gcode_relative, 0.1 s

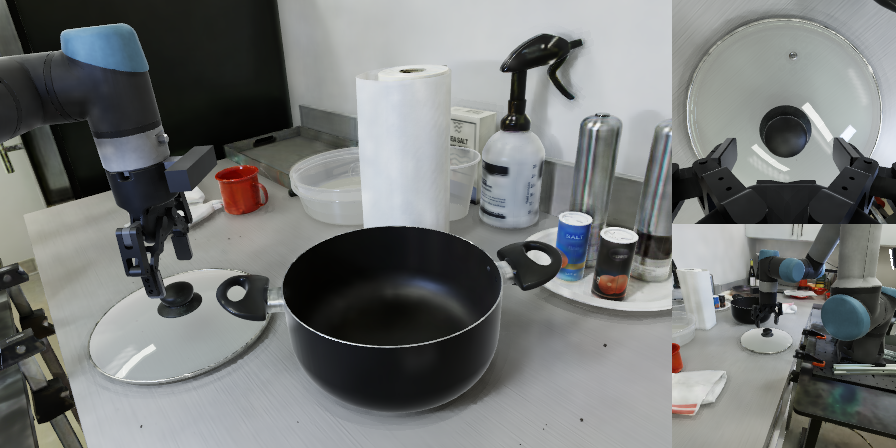R 381 -107 84, 0 0 -100, -67 -74 0, 85. Camera 259 -679 392, 51 74 -44, 79 -60 -9

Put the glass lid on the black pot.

G91 G1 X0.2 Y-0.3 Z-4.0
